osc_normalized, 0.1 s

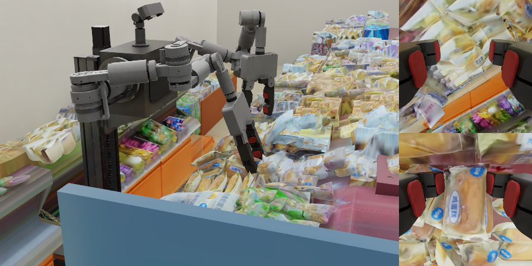R 474 43 110, 34 12 -93, 2 -99 -12, 75. L 381 434 191, 0 -2 -100, -68 -74 1, 106. Camera 853 -1681 880, -32 88 -34, 94 34 0

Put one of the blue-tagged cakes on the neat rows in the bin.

[-0.044, -0.006, 0.055, 0.000, 0.000, 0.000, -0.39, 0.000, 0.000, 0.000, 0.000, 0.000, 0.000, -1.00]
